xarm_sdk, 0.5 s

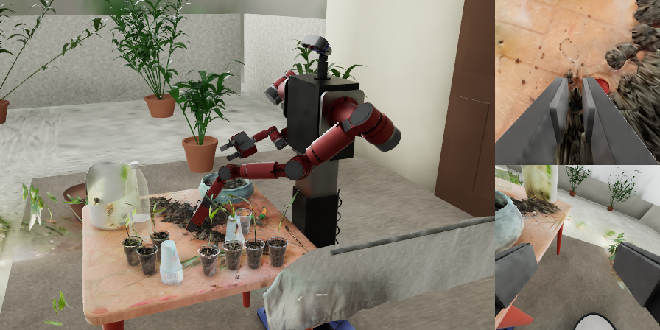R 294 -437 136, 93 0 -36, 11 -95 29, 78. L 609 98 32, 47 -22 -85, -43 -90 0, 13. Camera 945 1678 879, -32 -88 -34, -94 34 0
right.set_servo_cartesian([293.6, -436.9, 136.5, 140.6, -62.6, 42.8])
right.set_gripper_position(848)
left.set_servo_cartesian([609.1, 98.5, 31.5, -179.7, -31.4, -25.4])
left.set_gripper_position(143)

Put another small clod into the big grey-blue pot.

right.set_gripper_position(847)
left.set_servo_cartesian([531.2, 21.9, 94.8, -181.5, -36.9, -41.9])
left.set_gripper_position(0)
